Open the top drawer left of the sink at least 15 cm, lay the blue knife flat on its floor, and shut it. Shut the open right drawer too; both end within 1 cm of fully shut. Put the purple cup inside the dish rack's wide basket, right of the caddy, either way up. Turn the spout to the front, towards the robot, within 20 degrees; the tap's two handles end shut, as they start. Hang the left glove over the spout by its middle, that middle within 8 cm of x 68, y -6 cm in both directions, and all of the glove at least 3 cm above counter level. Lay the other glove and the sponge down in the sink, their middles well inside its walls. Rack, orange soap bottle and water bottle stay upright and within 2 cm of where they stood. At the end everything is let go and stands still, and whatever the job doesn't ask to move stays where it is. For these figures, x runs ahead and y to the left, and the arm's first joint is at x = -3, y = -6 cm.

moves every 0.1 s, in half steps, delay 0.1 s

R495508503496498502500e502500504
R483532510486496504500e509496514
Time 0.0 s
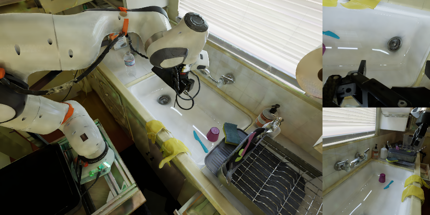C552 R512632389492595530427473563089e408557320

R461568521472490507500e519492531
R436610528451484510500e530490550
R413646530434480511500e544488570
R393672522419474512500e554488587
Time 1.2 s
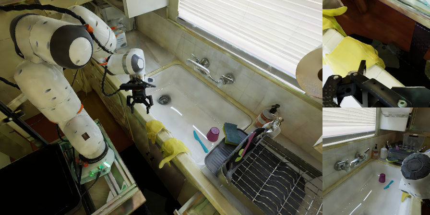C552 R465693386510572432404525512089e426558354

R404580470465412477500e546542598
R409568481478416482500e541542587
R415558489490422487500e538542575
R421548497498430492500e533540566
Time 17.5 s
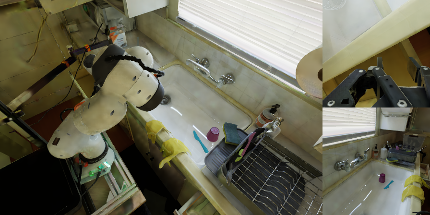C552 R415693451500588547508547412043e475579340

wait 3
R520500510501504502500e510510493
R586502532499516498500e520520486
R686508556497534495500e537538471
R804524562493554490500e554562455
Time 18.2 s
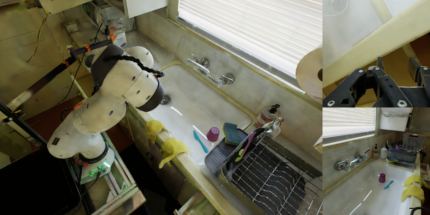C552 R421693453503588547505547412043e475580339

R751524545493544494500e552560464
R809550509485554496500e564582452
R702546493487538500500e553570468
R788580446475552499500e559588457
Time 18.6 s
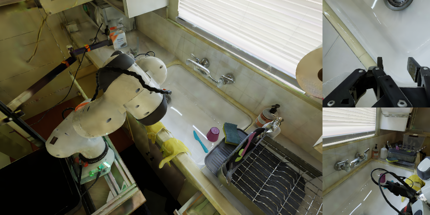C552 R464695458520588542486545412043e479584332

R701570453481538502500e548572471
R786608385470552503500e553592453
R699590406477538507500e543578464
R759630327464550508500e546596447
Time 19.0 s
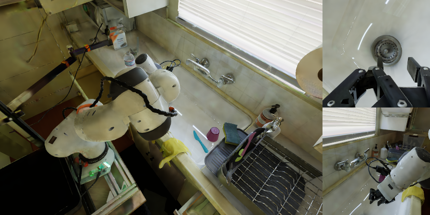C552 R504704448532591527466538414043e484591326

R670606369474536510500e538580464
R707642292462546513500e538596453
R630616348471532514500e531580468
R646642280464540517500e530590460
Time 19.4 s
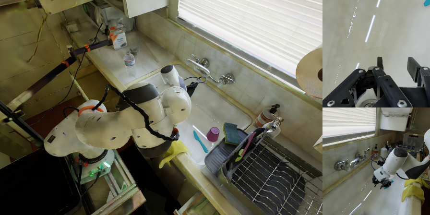C552 R539717422536593506446526420043e487599318

R587612346473528517500e526574475
R590628298467534520500e522580467
R571626294467532520500e519580469
R549614322470526521500e518570476
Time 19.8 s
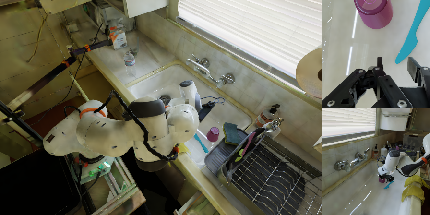C552 R559730392532594487432513428043e489607311

R517588390482516517500e516558488
R490562456489508514500
R477544493493502512500
R473536504492500511500
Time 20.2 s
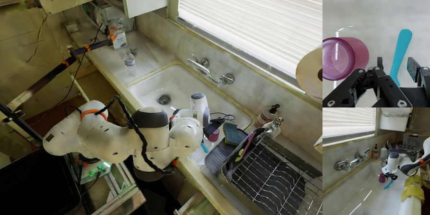C552 R566738373527594478425506434043e489612307

R473534504492500511500
R474534501492500511500
R479532503494500510500
R487526502496500506500
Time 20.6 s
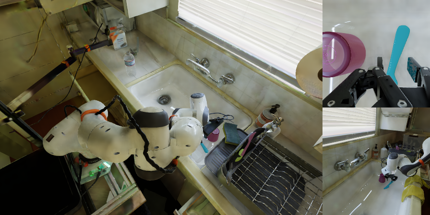C552 R564740374524594476425502434043e490613308

R495516498
R500506496
R502500495
R503496496
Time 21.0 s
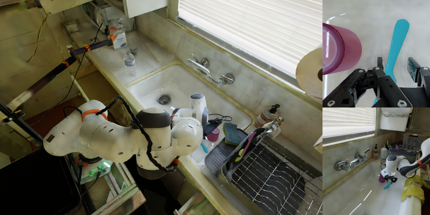C552 R563743374522594475425500434043e491615309

R502494499
R500496500
R498496501
R498496501
R498496501
R498496501
R498496501
R498496501
R498496501
R498496501
R498496501
R497496499
R497496499
R497498499
hold
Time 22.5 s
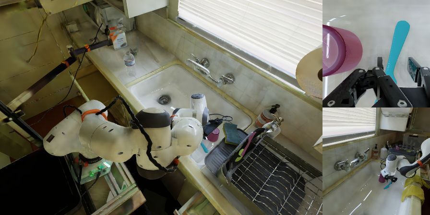C552 R563743374522594474425500434043e491615309

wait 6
R503506501
R504510500
R504516500500502500500
R507520501
R509526500500504500500
R509532500
R510534502
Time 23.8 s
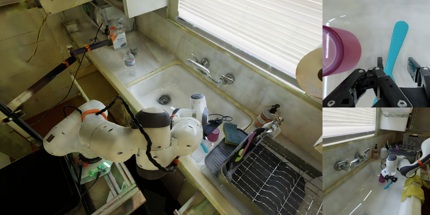C552 R562743373522594474425500434043e491615309

R512536506
R512536507
R515536508
R515538508
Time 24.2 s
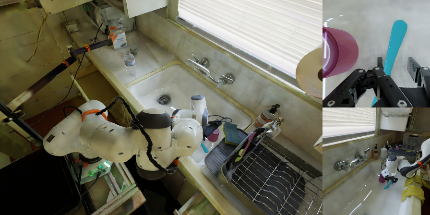C552 R562745373521594474424499435043e491616309

R517538508
R517538508
R517538508
R518538509
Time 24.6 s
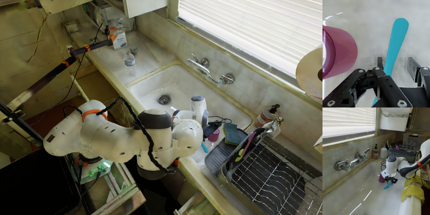C552 R562747373520595474424498435043e492617310

R518538509
R518538509
R517538508
R519538507
